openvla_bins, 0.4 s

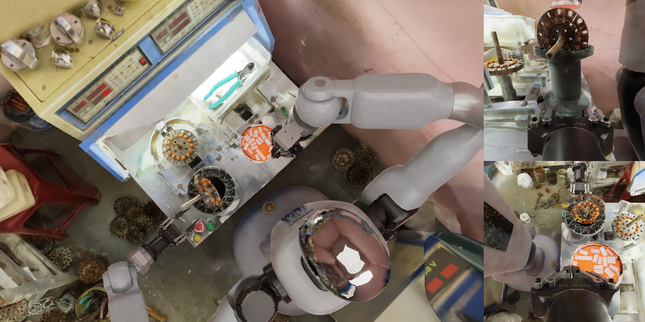R 87 -13 1054, -25 36 90, -68 -72 10, 4. L -162 178 1269, 69 -59 42, 68 72 -9, 45. Camera 1344, -1 -13 -99

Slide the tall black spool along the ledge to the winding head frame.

128 128 128 128 128 128 0 135 122 134 127 128 129 111
